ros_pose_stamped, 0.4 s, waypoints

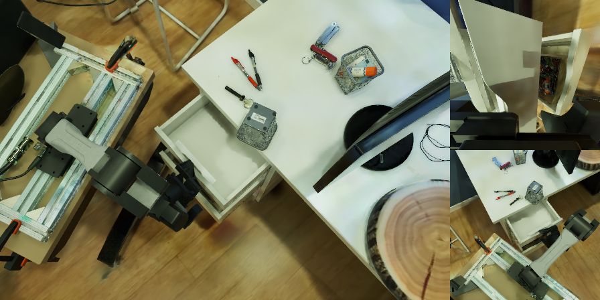R 276 99 -101, 26 75 -61, -25 -56 -79, 74. Camera 508 -100 1031, -12 26 -96, 90 43 0
pose: {position: {x: 0.2759, y: 0.0990, z: -0.1014}, orientation: {x: -0.881, y: 0.174, z: -0.060, w: 0.436}}
gripper: {position: 0.0740}

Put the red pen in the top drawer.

pose: {position: {x: 0.2551, y: 0.0918, z: -0.0485}, orientation: {x: -0.921, y: 0.120, z: -0.039, w: 0.369}}
gripper: {position: 0.0736}
